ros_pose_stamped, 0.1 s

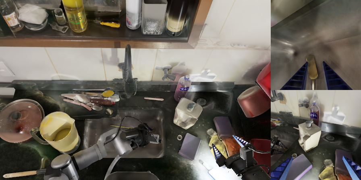R 338 -420 191, 89 36 -28, 38 -93 0, 103. L 460 -135 -69, 36 -62 -70, -86 8 -51, 33. Camera 36 -18 1160, 49 -2 -87, 0 -100 2
right_pose: {position: {x: 0.3381, y: -0.4204, z: 0.1907}, orientation: {x: -0.784, y: -0.155, z: -0.590, w: 0.115}}
right_gripper: {position: 0.1034}
left_pose: {position: {x: 0.4601, y: -0.1350, z: -0.0694}, orientation: {x: 0.559, y: -0.732, z: 0.385, w: 0.049}}
left_gripper: {position: 0.0327}

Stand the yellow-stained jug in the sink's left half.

left_pose: {position: {x: 0.4562, y: -0.1302, z: -0.0552}, orientation: {x: 0.559, y: -0.733, z: 0.385, w: 0.050}}
left_gripper: {position: 0.0342}
